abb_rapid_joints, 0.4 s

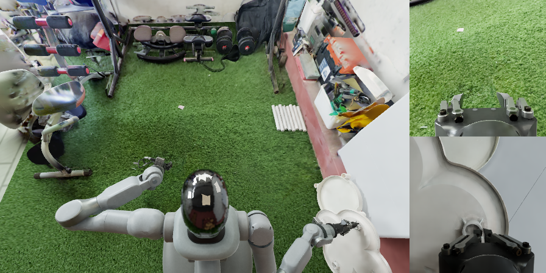R joints -107 77 87 109 -80 -24 -26, 59 -826 415, 20 -96 -21, 58 -5 81, 5. L joints -24 -2 64 -143 -116 37 -58, 397 260 456, 62 0 -79, -24 -95 -19, 59. Camera -93 -9 1641, 49 2 -87, 2 -100 -1
T_ROB_R: MoveAbsJ [-106.9,76.9,87.2,108.6,-80.1,-24.4,-26.2], vmax, fine, tool0;
T_ROB_R: g_MoveTo 4.6;
T_ROB_L: MoveAbsJ [-24.0,-1.7,64.0,-143.1,-116.2,37.0,-58.1], vmax, fine, tool0;
T_ROB_L: g_MoveTo 59.3;

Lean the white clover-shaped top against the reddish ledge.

T_ROB_R: MoveAbsJ [-108.3,77.8,89.0,96.6,-84.5,-27.5,-18.3], vmax, fine, tool0;
T_ROB_R: g_MoveTo 0.0;
T_ROB_L: g_MoveTo 60.2;
